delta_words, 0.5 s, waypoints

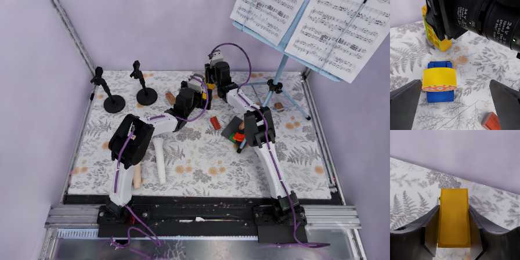R 64 898 858, -30 29 91, 95 1 31, 34. L 21 852 684, 44 22 87, 90 -7 -44, 88. Camera 989, -1 87 50, 100 1 0

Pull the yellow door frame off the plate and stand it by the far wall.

R left 2 away 2 ccw 1 tipleft 1 close 34 L left 16 down 42 away 10 tipnear 1 ccw 2 tipleft 5 open 1
